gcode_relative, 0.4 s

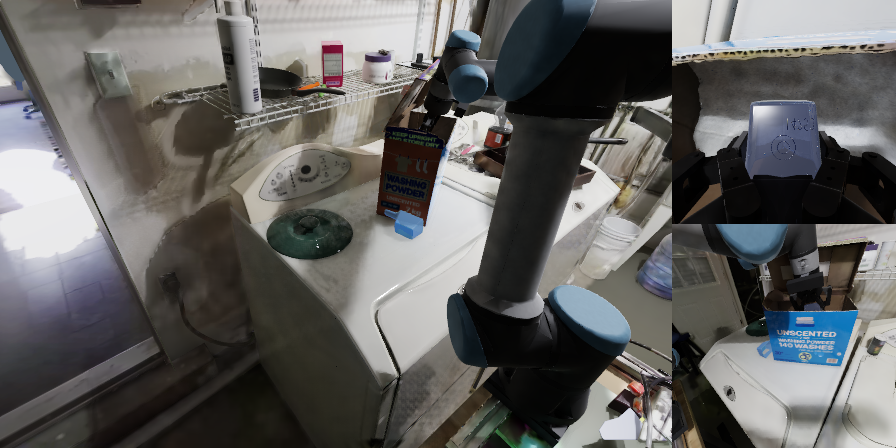R 580 -273 202, 29 -7 -95, -41 89 -19, 57. Camera -19 537 558, 64 -51 -57, -61 -79 2

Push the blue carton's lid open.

G91 G1 X-4.0 Y5.5 Z-18.5 A5.4 B1.5 C1.8 S16.6
